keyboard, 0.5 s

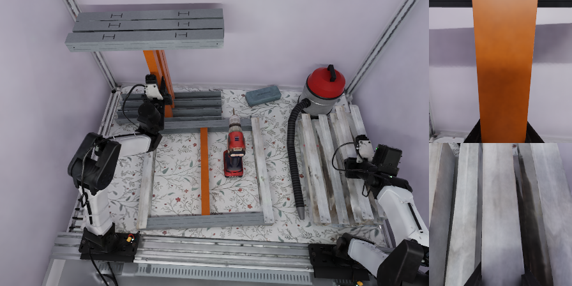R 492 832 382, 7 76 64, 100 -5 -5, 34. L -216 697 660, -2 -21 98, 100 -1 2, 30. Camera 955, -1 87 49, 100 1 0

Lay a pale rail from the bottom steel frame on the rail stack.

R> z15 L> a1 r13 s2 i3 l1 z36
